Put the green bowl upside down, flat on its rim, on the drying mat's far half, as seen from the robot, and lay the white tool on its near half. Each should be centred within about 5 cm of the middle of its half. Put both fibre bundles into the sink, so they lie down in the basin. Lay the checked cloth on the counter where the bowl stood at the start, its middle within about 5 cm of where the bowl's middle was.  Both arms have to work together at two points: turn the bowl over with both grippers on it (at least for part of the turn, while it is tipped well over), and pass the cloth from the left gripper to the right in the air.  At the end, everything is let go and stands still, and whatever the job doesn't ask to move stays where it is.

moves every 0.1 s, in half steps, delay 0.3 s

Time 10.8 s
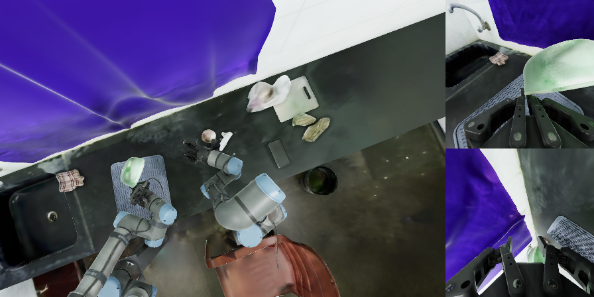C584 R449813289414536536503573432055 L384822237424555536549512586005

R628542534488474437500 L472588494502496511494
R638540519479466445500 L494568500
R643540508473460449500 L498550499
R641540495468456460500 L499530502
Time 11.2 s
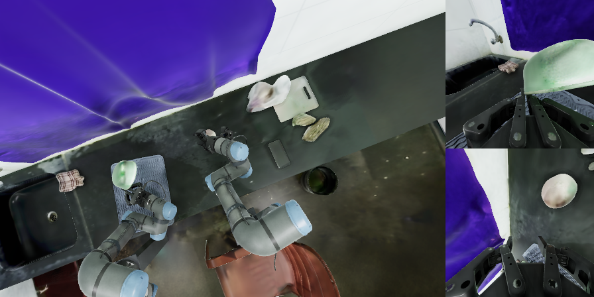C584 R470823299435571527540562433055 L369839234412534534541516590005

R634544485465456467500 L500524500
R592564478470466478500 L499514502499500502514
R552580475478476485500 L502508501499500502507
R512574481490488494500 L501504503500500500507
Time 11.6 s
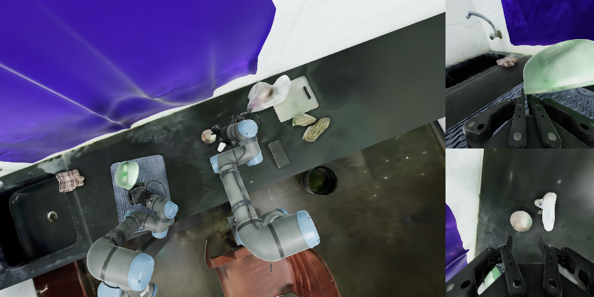C584 R496831300457590498572533439055 L369848233412534534541516590005

R499554487495496496500
R493526495
R495510496
hold
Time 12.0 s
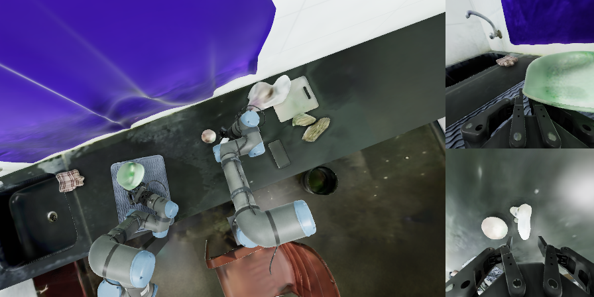C584 R505843296466592481583519447055 L369849233412534534541516590012

hold
hold
hold
R495516496 L505508498497500497500
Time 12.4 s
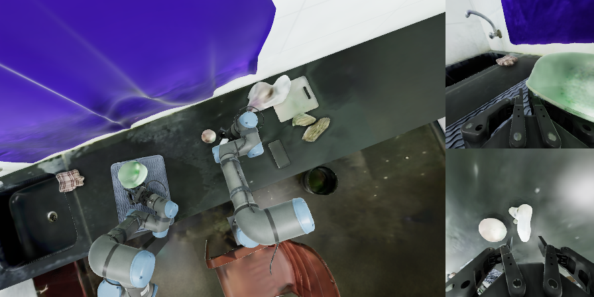C584 R505845296467592481583519447055 L369849234412534534541516590012

R490532494 L512516496497500492500
R483552489 L520520493495500490500
R479560488 L523522492497500490500
R483552489 L524520488
R486540492 L524520488
R493520495499500502460 L527512485
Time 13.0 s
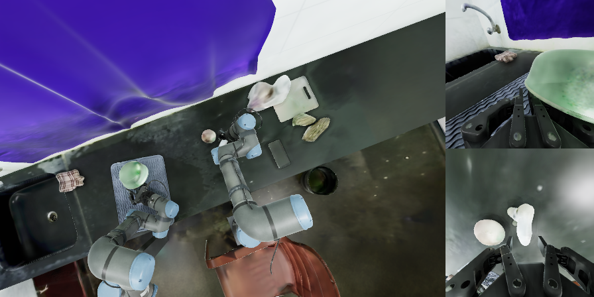C584 R502851294467592481583519447055 L371852233414538533541517589012

R496510499499500502460 L527510485
R500502500500500500460 L528502483
R500502500500500500461 L527500480
R500502500500500500470 L528496478
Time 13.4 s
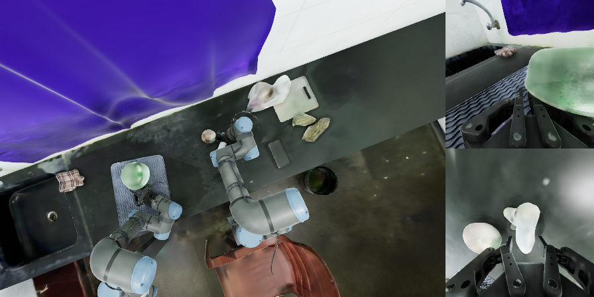C584 R500858293467592481583519447047 L376856230414540532542517589012

R500502500500500500471 L526496476
R502502501500500500471 L523492479
L519492479
L511494487
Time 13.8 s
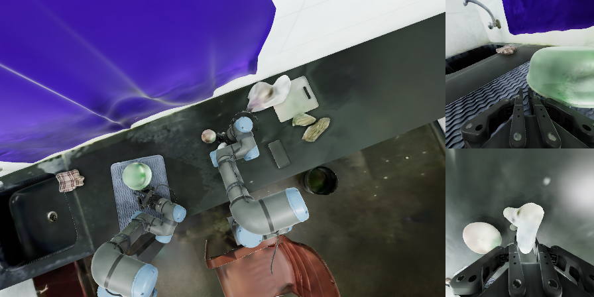C584 R500858293466592481583519447030 L381856227414540532542517589012

L505498493
hold
hold
R501486496 L503484499
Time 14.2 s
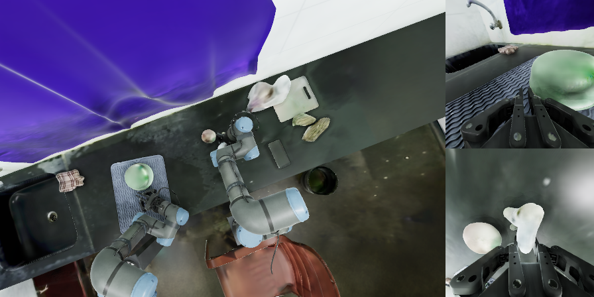C584 R500858293466592481583519447030 L384855224414540532542517589012

R503472493 L503468497
R506432485 L510426495
R508402479 L513396494
R492378460502496501490 L503382497502494494531
R474378445502490501490 L489392500504486491531
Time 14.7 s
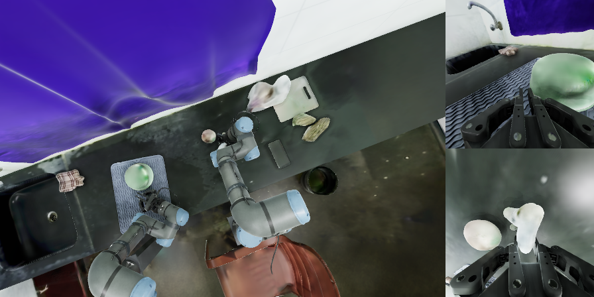C584 R501855292467592480583518447030 L384851224414540532542517589012

R437410420502482501490 L453432510506470479529
R412442406502476501490 L427466517508458473516
R390478395500470500490 L401496522509446465500
R385490398500468500490 L397500522510442463500
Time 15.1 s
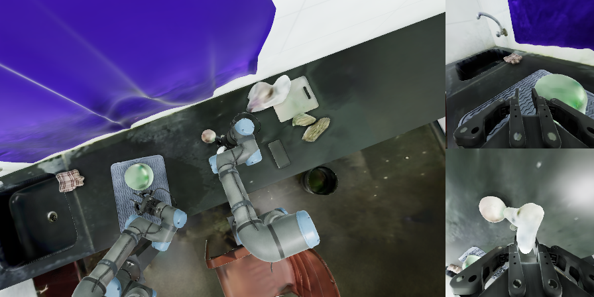C584 R498835284467592479585519450030 L384832223414543528537514592034

R383500397500468500490 L391504522513440462500
R383498397500470500490 L389504521514440463500
R386498396500470500490 L389504521516438465500
R386500396500470500490 L391502520516438465500
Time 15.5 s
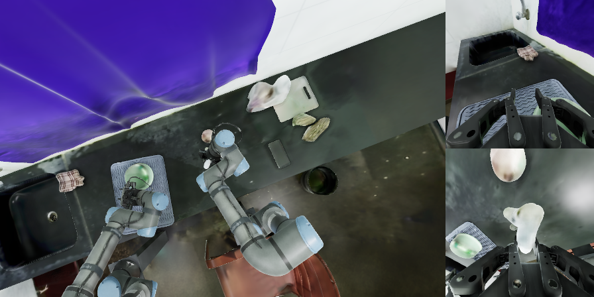C584 R479830265472592474592519467030 L366830227420561502506504600043

R384500395501470503490 L392502518517436468500
R383500397499470502490 L393504517517438468500
R384500395500468500490 L391502516518436470500
R383500397500468500490 L391502516520436471500
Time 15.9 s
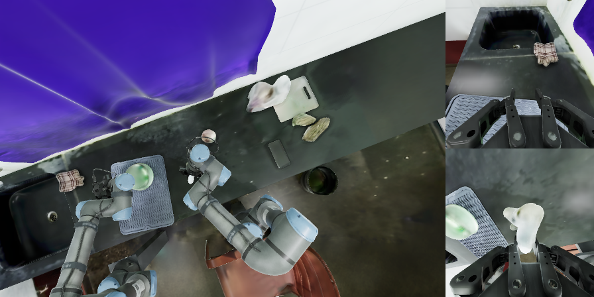C584 R458830246478592469597519485030 L346831231440578481467497594043

R383500397502468501490 L389500515519436473500
R385500398500470500490 L390500513519436473500
R383498397500470500490 L386500512521436474500
R385500398500470500490 L387502510520436476500
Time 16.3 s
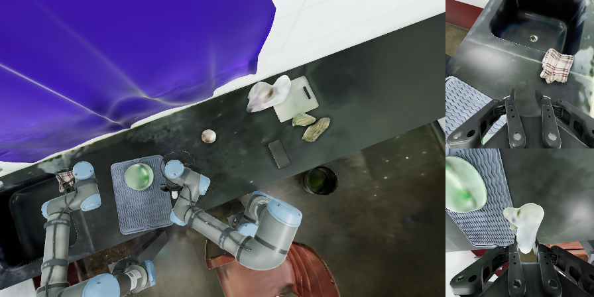C584 R436831227484592465598519505030 L326831234466590472431497573043

R388510401500470500490 L385506509520436476500
R393520405500472500490 L384508507520436476500
R418550430500480500490 L380512505522434476500
R439572453499488502490 L381512503523434479500
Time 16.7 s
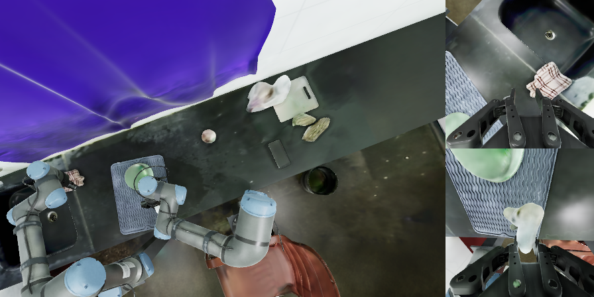C584 R415831208491592463595519524030 L305831236493597476408503539043

R464592477 L387518504521438480500
R474594484 L392520501521442480500
R487578491 L423548505515456484500
R491558495 L453570505513466488500
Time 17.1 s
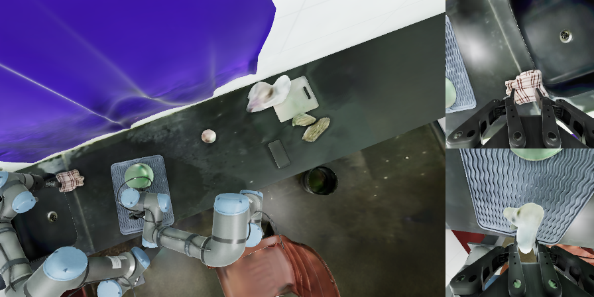C584 R402839197495592462592519535030 L286833237513599489401514504043

R495536496 L489572506507484494500
R499530497 L501554503503492497500
R499516497500500500525 L506528500
R501508498500500500525 L504514500
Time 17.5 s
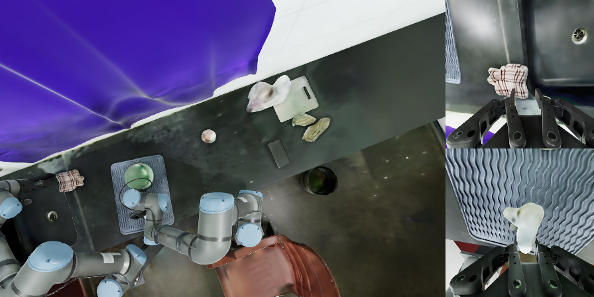C584 R398854195495592462592519535030 L270842238524597507407525475043

R500500500500500500525 L500500500
R500500500500500500518
R502496501500500500506
R500496500
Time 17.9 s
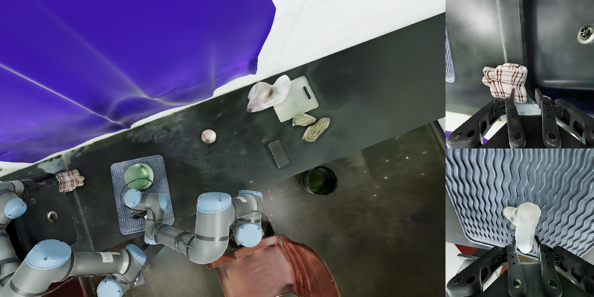C584 R398857195495592462592519535042 L271847239525597508407526473043

R498496499
hold
hold
R500488504 L506514500
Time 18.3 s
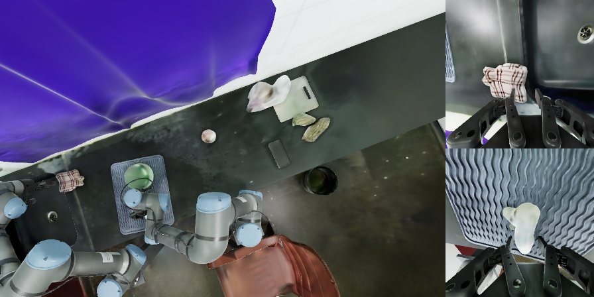C584 R398857195495592462592519535055 L271847239525597508407526473043

R501478509 L512526502500496500500
R503452520 L520542503
R503432527 L521548506498494499500
R518406537 L518544505
R532394538 L512536502
R545402534 L506520500500500500460
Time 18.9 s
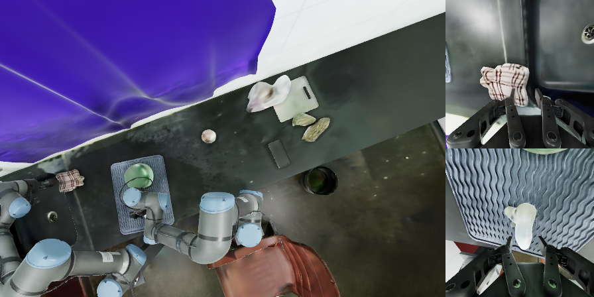C584 R399851197495592462592519535055 L273852239525597508408526471043

R545418528 L504510500500500500460
R534448517 L503502499500500500460
R524464511 L503502499500500500475
R509486504 L503502499500500500490
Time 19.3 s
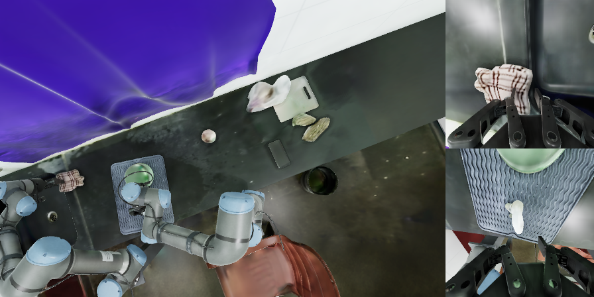C584 R405834203495592462592519535055 L275857240525597508408526470033

R503492503 L502500501500500500490
L502500501500500500490
hold
hold
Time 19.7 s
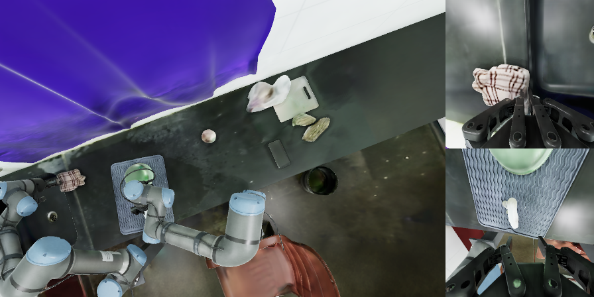C584 R409828205495592462592519535055 L275858240525597508408526470009

hold
R502496507498496506529 L501484496
R501492515498494512529 L502468494
R501482537497484529528 L502426488
R501472554497478542517 L502396484
R503464570498470555505 L511360483501496503490
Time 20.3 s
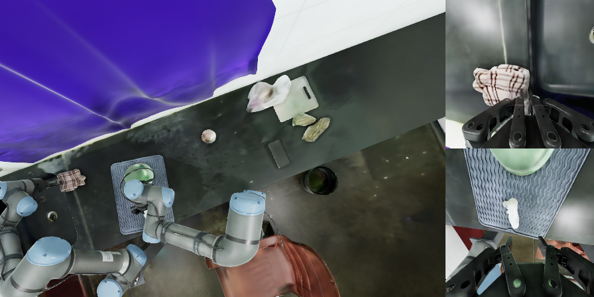C584 R409827206494592461591521536061 L275856240525597508408526470009

R505460577499468559500 L524352483499492502490
R508460580503466563500 L560360493497478503490
R510462581508468563500 L590378505495468502490
R512466580514470563500 L626416519494456504490
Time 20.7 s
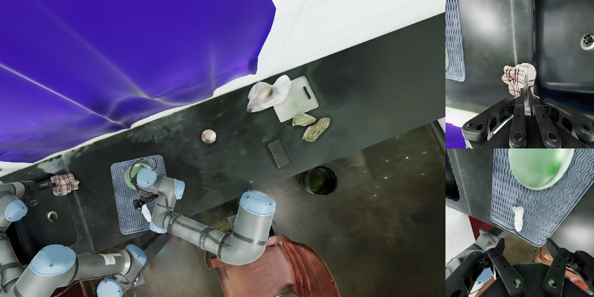C584 R409822216475587457575545548084 L277837237525597508409526469009

R512468580519472563500 L638442525492450503490
R515472577524472561500 L651462530492446505490
R518474576526474559500 L649464532492444505490
R521478574532476557500 L650466532492444505490
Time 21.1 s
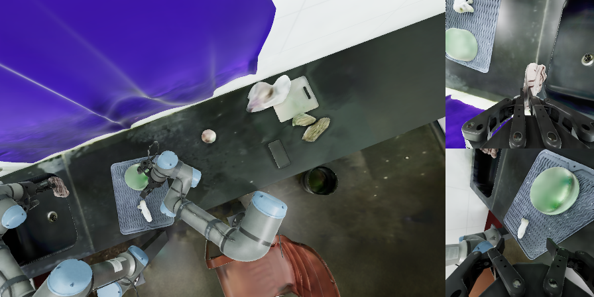C584 R410815232451574454540566564084 L295817238521597510417523449009

R523480573535478559500 L649466532490444505490
R525484570540480556500 L650466532490444505490
R526484570541480554500 L649468532492444505490
R530488567544482551500 L650468532492444505490
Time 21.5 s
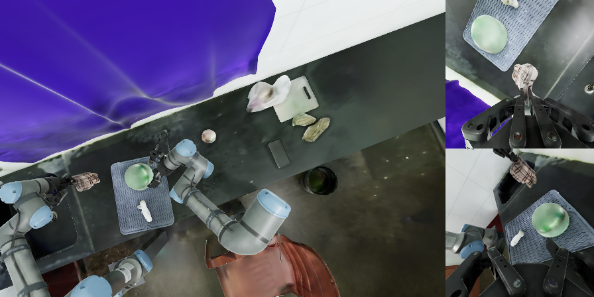C584 R414810246432559457503561579084 L323811244514598510440517422009

R531488565547484550500 L649468530492446505490
R529492558545488545500 L650464532492446505490
R527494553540488541500 L650468532492444503490
R518496537529492530500 L650468534492444503490
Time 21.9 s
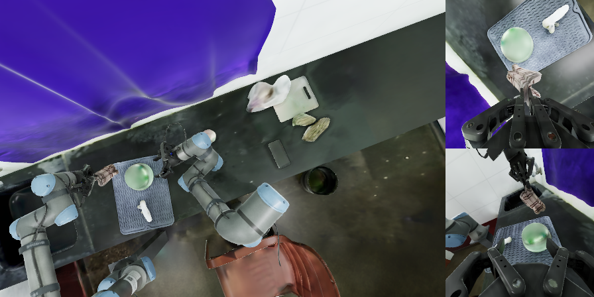C584 R419807259419544462475532591084 L351805250508599508472510405009

R511496526520494521500 L649468532490444505490
R505500510508498507500 L639470530490450505490
R502500505 L627472527492452503490
L588482521495466502490
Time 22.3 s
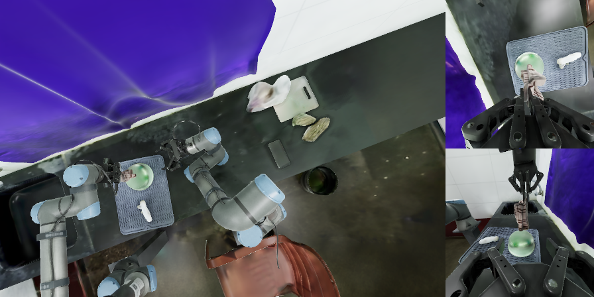C584 R423805267412532465464503593084 L379799255503600504507504400009

L559488514497478503490
L523496507497492501490
L509498504
hold
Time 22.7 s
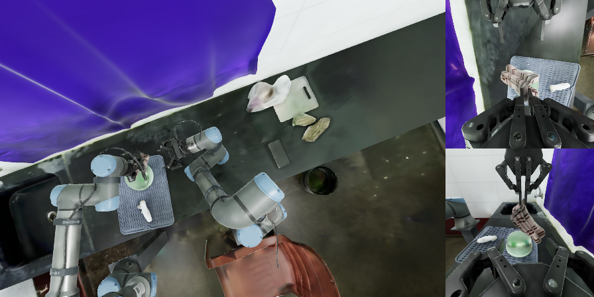C584 R423805268411531465463500593084 L400794260500600500534500406009

hold
hold
hold
hold
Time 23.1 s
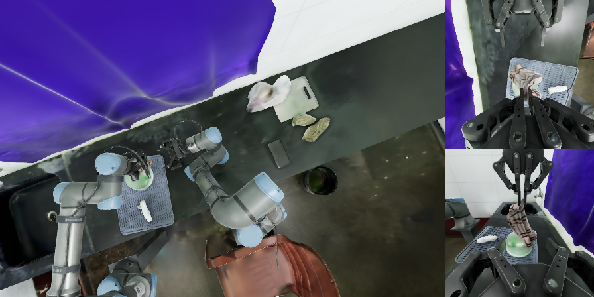C584 R423805268411531465464500593084 L402794260500600499536499407009

hold
hold
hold
hold
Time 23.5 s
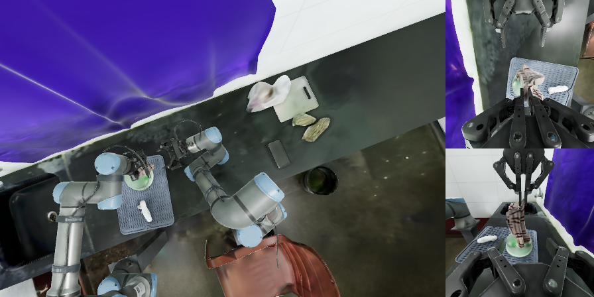C584 R423805268411531465464500593084 L402794260500600499536499407009

hold
hold
hold
hold
